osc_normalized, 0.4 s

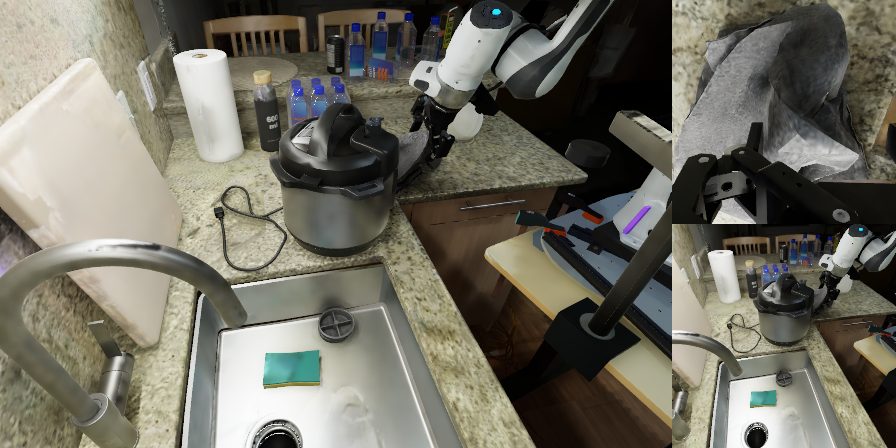R 305 -408 120, -6 -41 -91, 8 90 -42, 84. Camera 852 241 555, -33 -69 -64, -90 43 -1

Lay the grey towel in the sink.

[-0.002, 0.001, 0.001, -0.001, -0.001, 0.001, -0.06]
